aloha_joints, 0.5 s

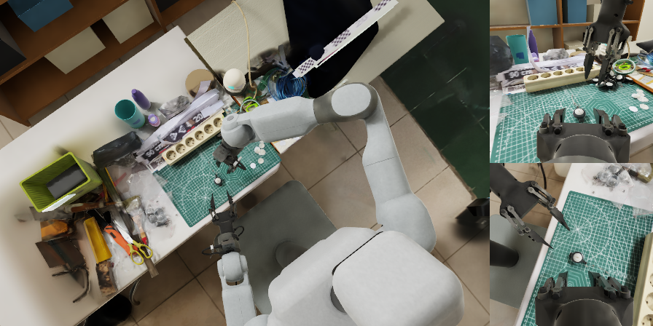R joints 31 68 -91 81 46 -24 -47, 461 34 97, -11 29 -95, 95 31 -1, 40. L joints 89 -65 -13 -114 -10 15 -2, 396 99 70, 83 -36 -42, -40 -92 0, 55. Camera 261 85 1481, 12 -9 -99, -59 -81 0
[1.552, -1.135, -0.225, -1.984, -0.177, 0.257, -0.034, 0.62, 0.538, 1.186, -1.580, 1.422, 0.805, -0.422, -0.824, 0.45]

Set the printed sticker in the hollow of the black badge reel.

[1.554, -1.133, -0.225, -1.987, -0.179, 0.259, -0.034, 0.63, 0.545, 1.188, -1.582, 1.427, 0.807, -0.422, -0.820, 0.45]
